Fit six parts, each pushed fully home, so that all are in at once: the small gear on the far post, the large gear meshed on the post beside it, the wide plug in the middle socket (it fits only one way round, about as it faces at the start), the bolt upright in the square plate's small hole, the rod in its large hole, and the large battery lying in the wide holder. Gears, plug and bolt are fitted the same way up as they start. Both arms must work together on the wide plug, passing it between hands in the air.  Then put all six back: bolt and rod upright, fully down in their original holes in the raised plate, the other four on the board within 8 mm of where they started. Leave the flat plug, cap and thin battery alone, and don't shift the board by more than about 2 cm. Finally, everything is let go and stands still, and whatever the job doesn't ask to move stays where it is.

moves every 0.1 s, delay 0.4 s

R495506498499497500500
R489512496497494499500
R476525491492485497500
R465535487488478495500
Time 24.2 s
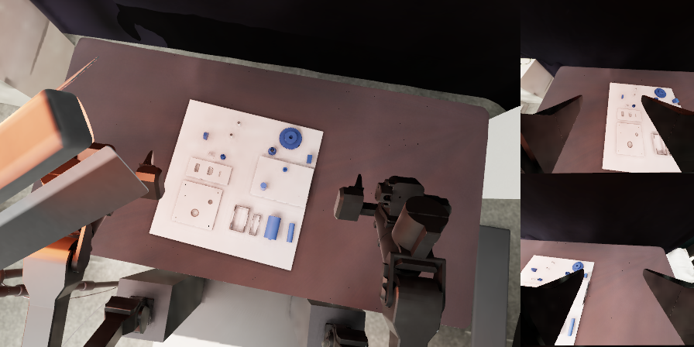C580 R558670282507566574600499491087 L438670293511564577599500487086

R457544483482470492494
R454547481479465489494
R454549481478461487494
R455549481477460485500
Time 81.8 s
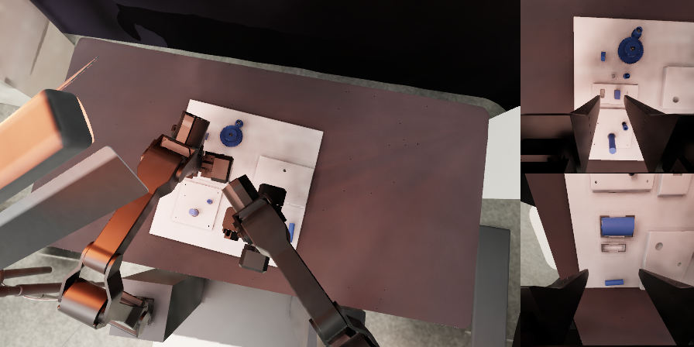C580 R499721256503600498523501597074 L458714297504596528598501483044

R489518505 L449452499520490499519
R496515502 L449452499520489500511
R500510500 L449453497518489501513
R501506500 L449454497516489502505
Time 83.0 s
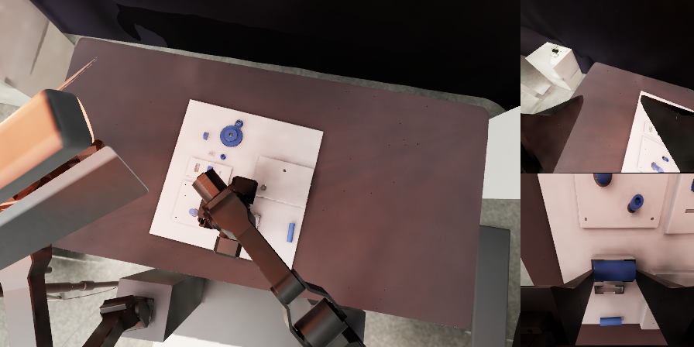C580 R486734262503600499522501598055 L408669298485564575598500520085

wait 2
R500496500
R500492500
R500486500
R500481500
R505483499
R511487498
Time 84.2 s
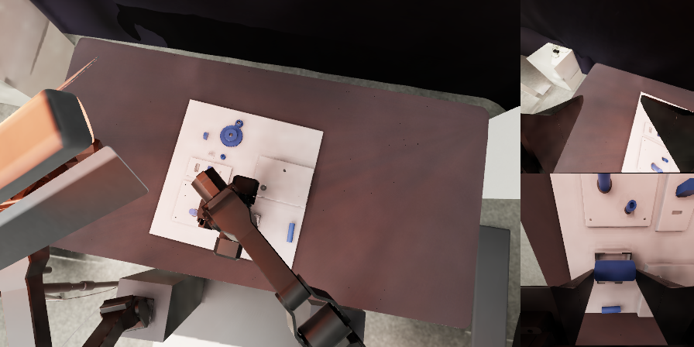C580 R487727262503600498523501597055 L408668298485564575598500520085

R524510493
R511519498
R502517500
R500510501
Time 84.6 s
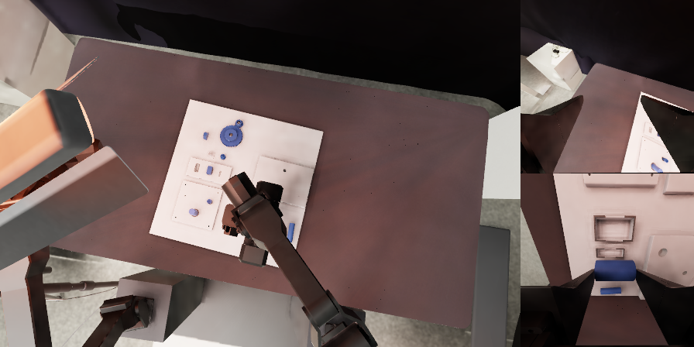C580 R502726258503600498521501598055 L408668298485564575598500520085

R500505500
R500503500
hold
hold
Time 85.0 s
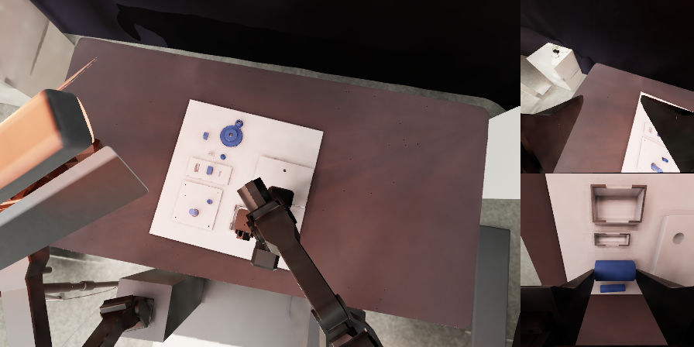C580 R507732256503600499521501598055 L408668298485564575598500520085

hold
hold
R499501501500500500520
R499501501500500500520
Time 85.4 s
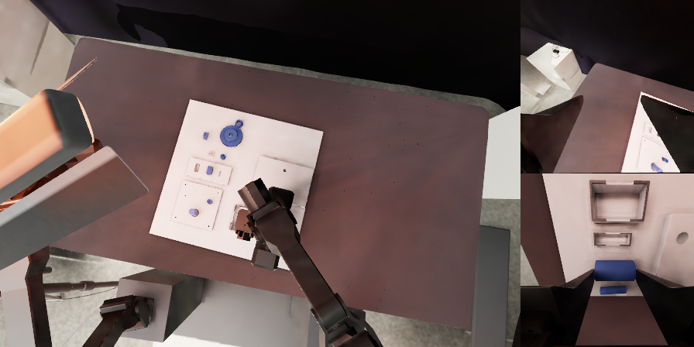C580 R507733256503600499521501598055 L408668298485564575598500520085

R500493500500500500512
R500485500
R490483503500501501495
R480486504501501501495
R458491508502507503483
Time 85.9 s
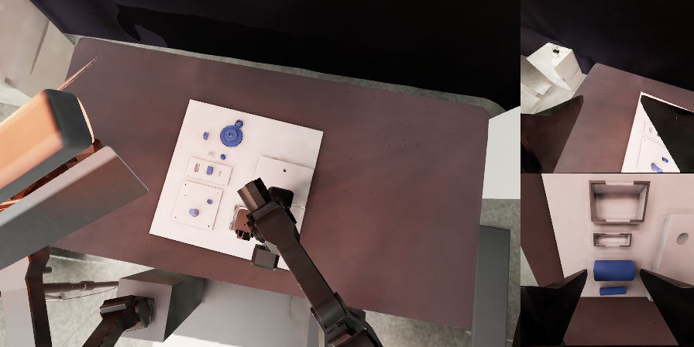C580 R507733256503600499521501598076 L408668298485564575598500520085

R440494511502512505488
R430494513502520506478
R428493513502525507491
R430494513501525507484
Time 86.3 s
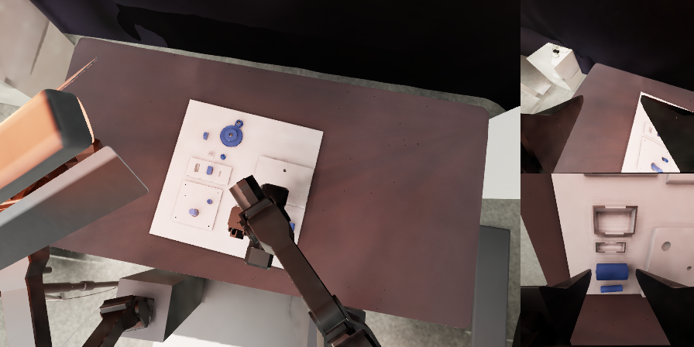C580 R501727258502600500523500597063 L408668298485564575598500520085

R433494513501522506500
R452500509500513504494
R468505505500507502505
R487515503
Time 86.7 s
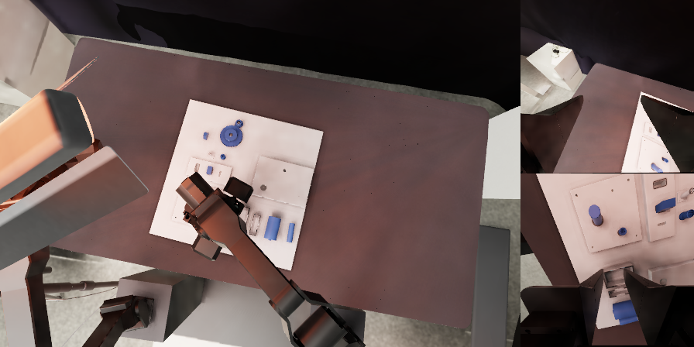C580 R473725263495600504549499587033 L408668298485564575598500520085

R496520502
R500516500
R500508500
R500503500500500500478
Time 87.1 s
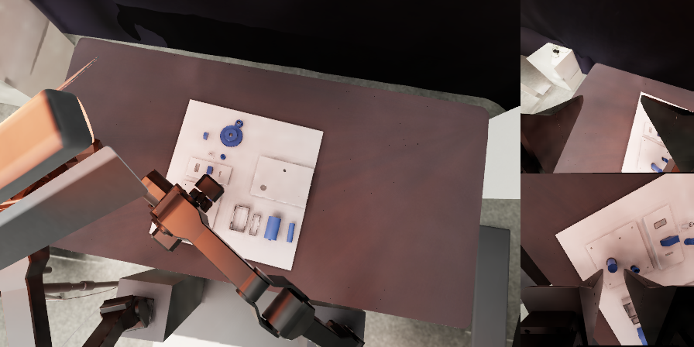C580 R456726266491599506563501578030 L408668298485564575598500520085

R500502499500500500478
R500501500500500500491
hold
hold
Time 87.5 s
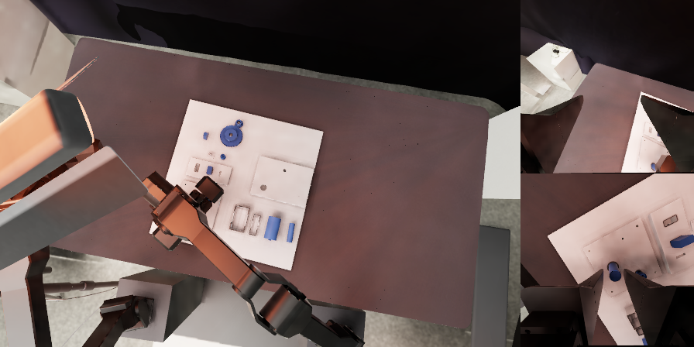C580 R455731267491599506563501577023 L408668298485564575598500520085

hold
R500494499500500500504
R500487499
R503478501
R506472502500501501500
R522481508502505502500
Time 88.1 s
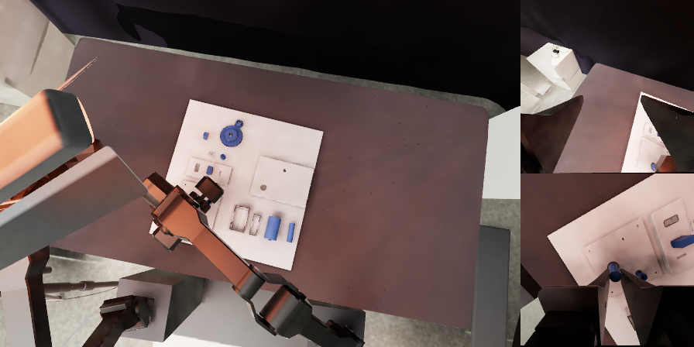C580 R455731267491599506563501577013 L408668298485564575598500520085

R537493513503509503500
R552500518505513505500
R558500521507515507500
R562500521508516507500
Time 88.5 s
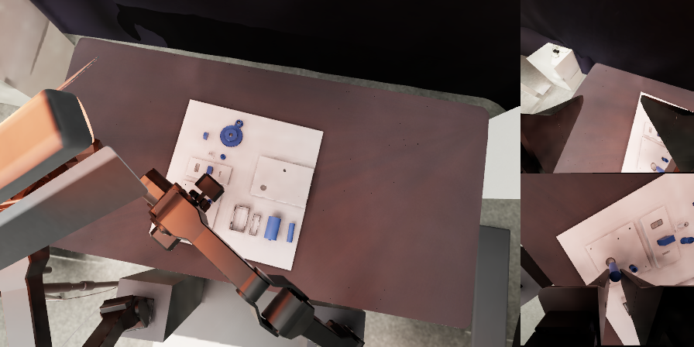C580 R458723267491599506564501576013 L408668298485564575598500520085

R563501522508516506500
R555502519507515504500
R547504516506514503500
R528509509503508502500
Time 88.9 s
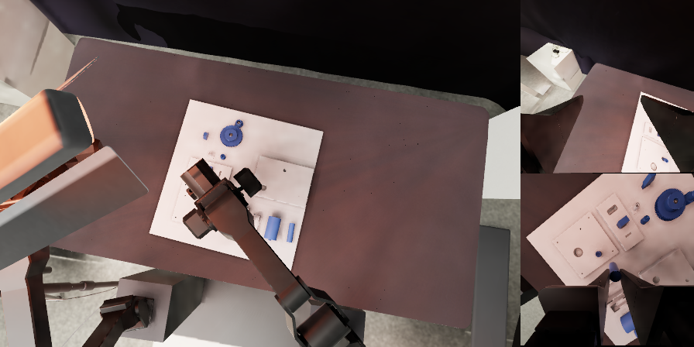C580 R478722275486598516577501564013 L408668298485564575598500520085

R514514505501504501500
R503511501
R501506501
R500503500
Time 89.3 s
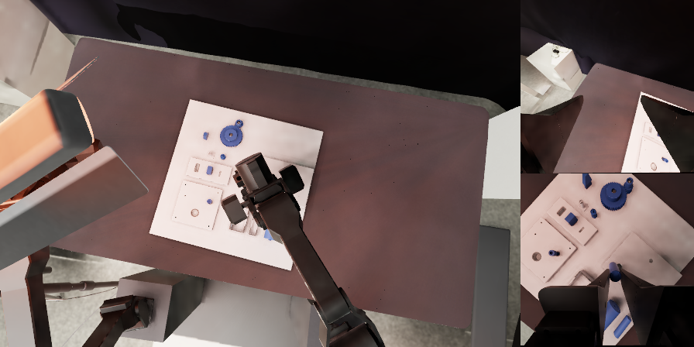C580 R498723283484595528588501548013 L408668298485564575598500520085

hold
hold
hold
hold
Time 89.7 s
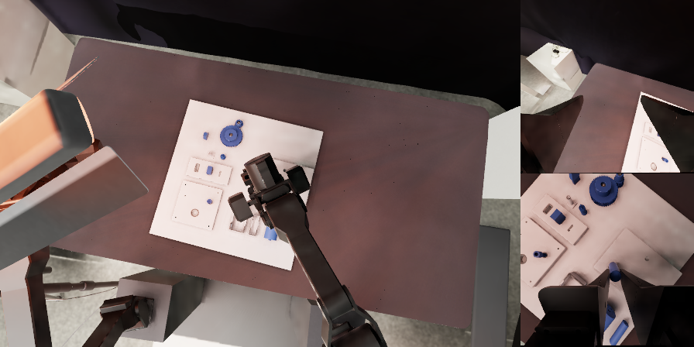C580 R501726284485595529589501546013 L408668298485564575598500520085

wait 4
R501503500
R500505499499500500500
R500505498
R501503498
R501502498
hold
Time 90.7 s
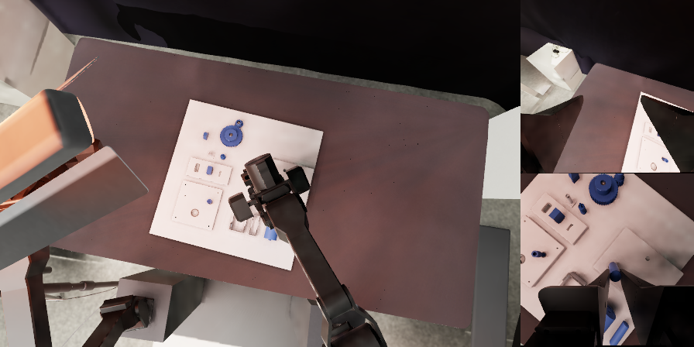C580 R501727283485595529589501546013 L408668298485564575598500520085

R500500499498500499500
R500500499496500498500
R499500502492500497500
R498502504488500495500
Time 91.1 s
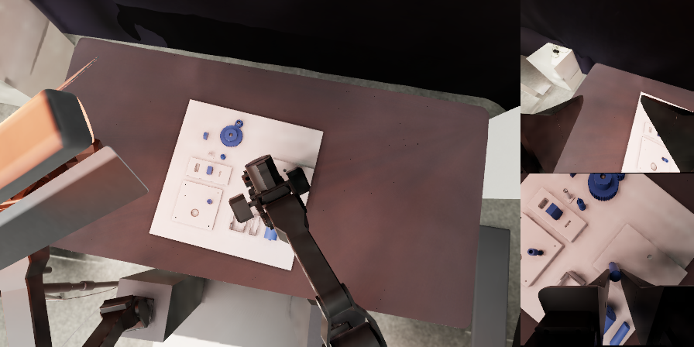C580 R501728283485595528589501546013 L408668298485564575598500520085

R497502505488500494500
R498502504488500494500
R499501502493500496500
hold
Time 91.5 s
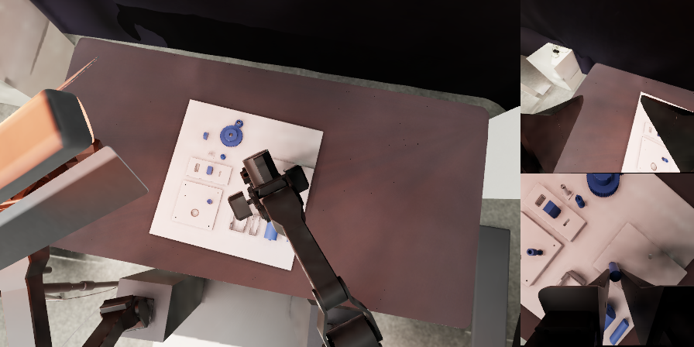C580 R501728283488597521589501545013 L408668298485564575598500520085

hold
hold
hold
hold
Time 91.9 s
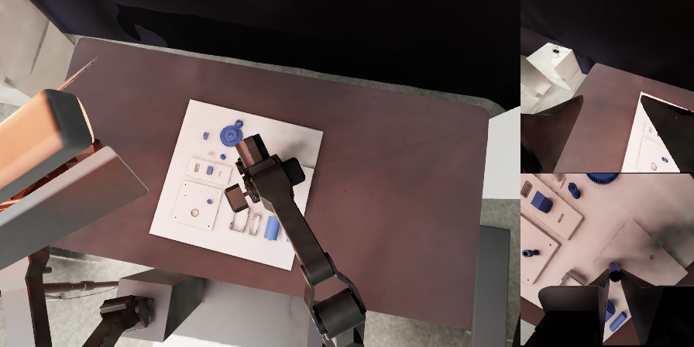C580 R500729284494600508589501545013 L408668298485564575598500520085

hold
R500503501
R500505501
R500506500
R500504500
R500502500500500500518
R500500500500500500518
R500490500500500500511
R500481500
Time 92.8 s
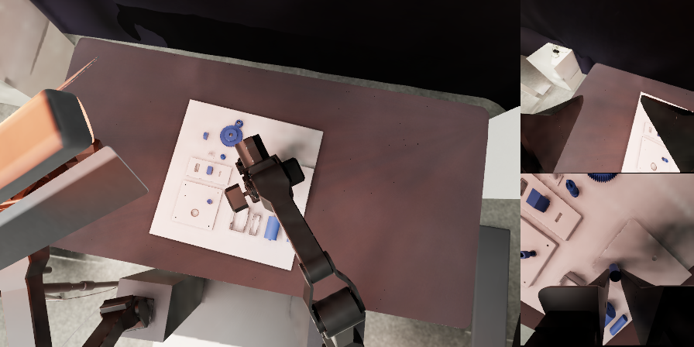C580 R500731285495600508589501545013 L408668298485564575598500520085

R494481498500498500500
R487487496500496500500
R469495491499492500500
R456498487498488499500
